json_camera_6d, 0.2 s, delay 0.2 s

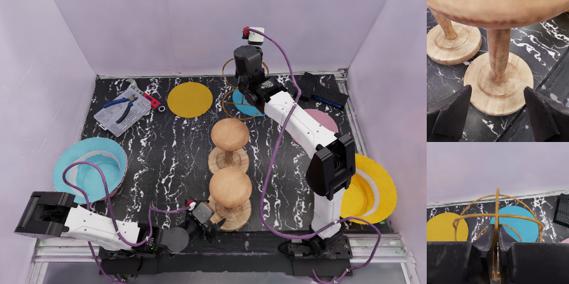R 111 -261 908, 9 -71 70, 100 8 -4, 4. L 4 215 855, 72 -48 50, 68 63 -37, 71. Camera 958, -2 -50 -86
{"right": {"position": [0.111, -0.261, 0.908], "rotation": [0.024, -0.704, -0.710, 0.996, 0.079, -0.045], "gripper": 0.004}, "left": {"position": [0.004, 0.215, 0.855], "rotation": [0.140, -0.606, -0.783, 0.680, 0.633, -0.369], "gripper": 0.071}}

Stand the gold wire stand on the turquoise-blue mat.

{"right": {"position": [0.140, -0.294, 0.946], "rotation": [-0.012, -0.712, -0.702, 1.000, 0.001, -0.018], "gripper": 0.000}, "left": {"position": [0.004, 0.215, 0.855], "rotation": [0.139, -0.606, -0.783, 0.681, 0.632, -0.369], "gripper": 0.070}}
